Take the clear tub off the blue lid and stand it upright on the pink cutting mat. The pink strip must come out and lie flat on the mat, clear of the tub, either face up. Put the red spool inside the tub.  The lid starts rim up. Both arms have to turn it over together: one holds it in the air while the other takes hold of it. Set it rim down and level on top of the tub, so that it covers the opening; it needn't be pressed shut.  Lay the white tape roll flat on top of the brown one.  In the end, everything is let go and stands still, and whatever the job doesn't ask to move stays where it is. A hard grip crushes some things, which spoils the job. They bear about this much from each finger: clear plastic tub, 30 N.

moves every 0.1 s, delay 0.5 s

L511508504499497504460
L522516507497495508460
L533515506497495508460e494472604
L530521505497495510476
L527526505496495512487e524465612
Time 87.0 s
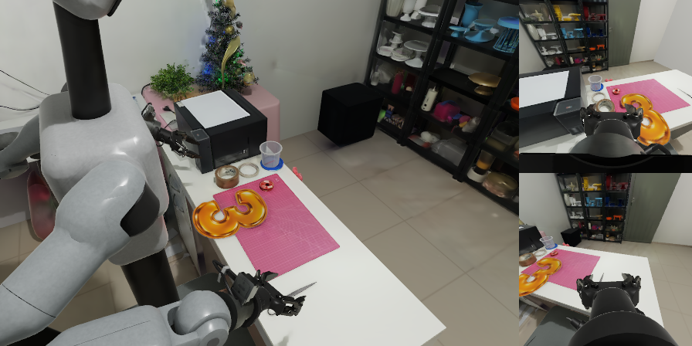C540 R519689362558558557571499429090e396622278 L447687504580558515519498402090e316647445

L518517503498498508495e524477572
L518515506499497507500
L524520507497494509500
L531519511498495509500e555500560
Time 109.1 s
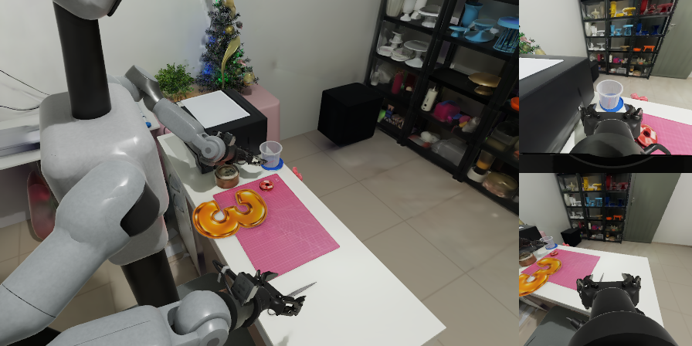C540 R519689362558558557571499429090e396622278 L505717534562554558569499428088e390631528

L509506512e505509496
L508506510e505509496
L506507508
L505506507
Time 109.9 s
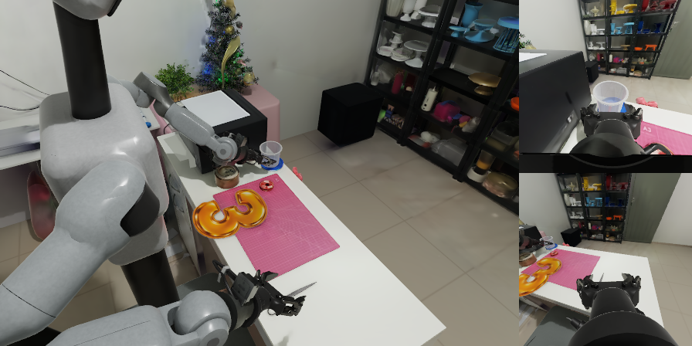C540 R519689362558558557571499429090e396622278 L514725544562553558569499428088e396636525

L504504504
L503502503
L501501502
hold
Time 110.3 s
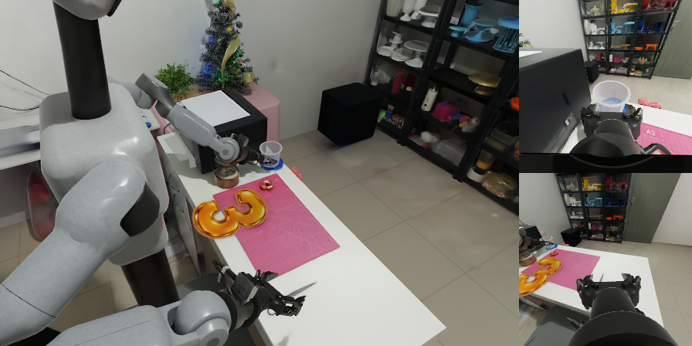C540 R519689362558558557571499429090e396622278 L516726546561553558569499428088e398637525

hold
hold
L500500500500499500494
L500500500500499500494
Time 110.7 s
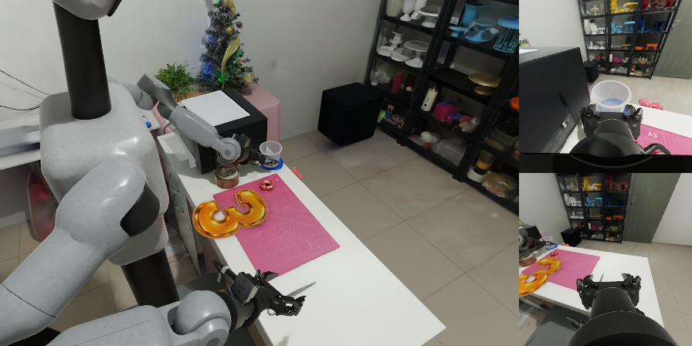C540 R519689362558558557571499429090e396622278 L517727547561553558569499428088e399638524

L500500499500500500487
L500500500500500500487
L500500500500500500487
L500500500500500500494
L500500500500500500494
L500500500500500500494
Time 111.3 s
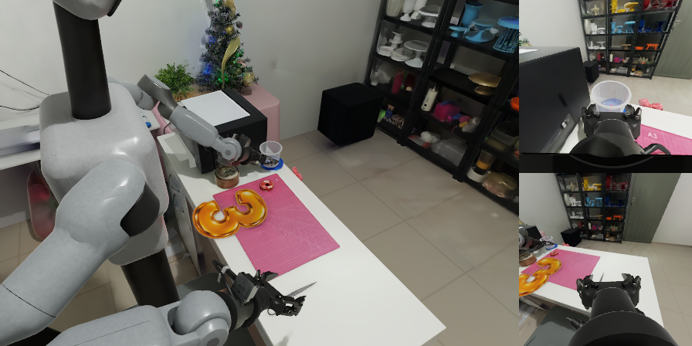C540 R519689362558558557571499429090e396622278 L517727547561554558569499428082e399638524

L500500500500500500504
hold
hold
L500491498
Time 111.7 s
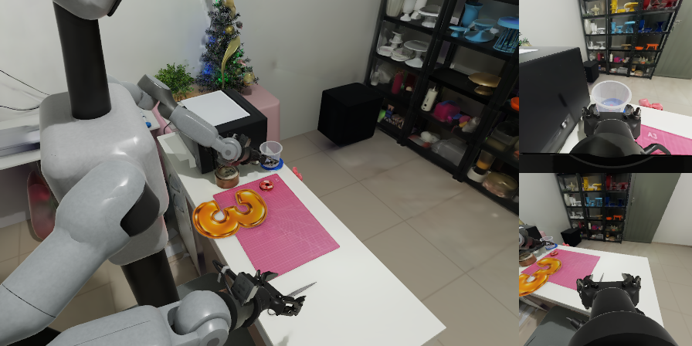C540 R519689362558558557571499429090e396622278 L517727547561553558569499428082e399638525

L500482497
L505474491504507501500
L508472486508514503500
L506479481511516505500
L506482480511515505500
L507486476511515506500
L507486476512515506500e496496501
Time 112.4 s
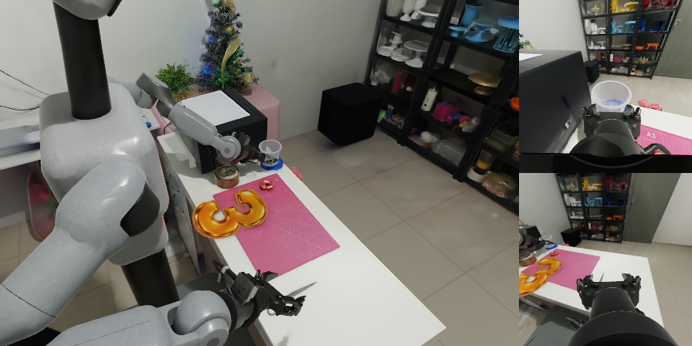C540 R519689362558558557571499429090e396622278 L517722546562553558567501426082e398635526

L508488473512516505500e497499500
L507490471511515504500
L507493469512515505500
L510492466513515504500
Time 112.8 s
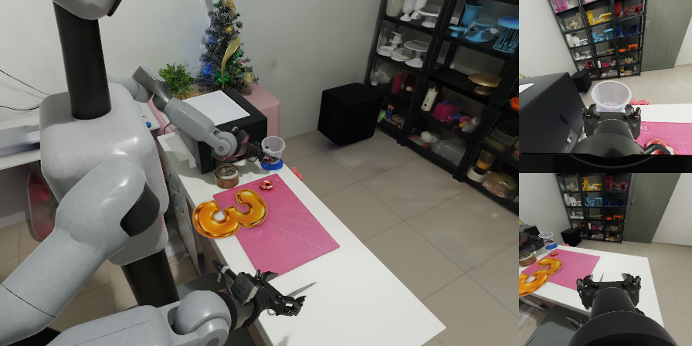C540 R519689362558558557571499429090e396622278 L520715538570549551549519415082e396631528

L511494463513515504500
L510496462513515504500
L511497463513514503500e509506497
L511498463513514502500e510508496
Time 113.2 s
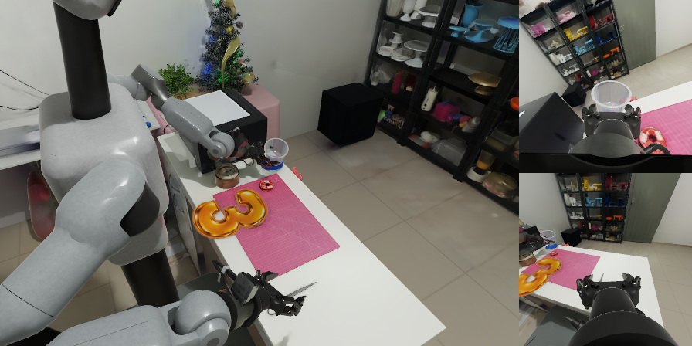C540 R519689362558558557571499429090e396622278 L522711527577546544527538412082e396630528

L506501475507509502500
L505501475507508502500
L509498470511511501500
L508499472508509501500
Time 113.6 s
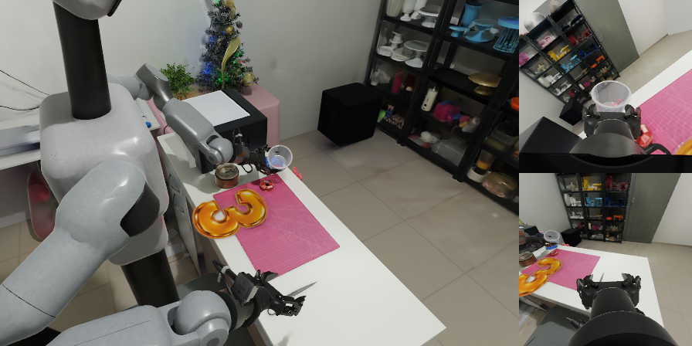C540 R519689362558558557571499429090e396622278 L526709513584542536507556418082e400630528

L507500475508509501500
L509498470512511501500
L507499475509509501500
L507498475509509500500
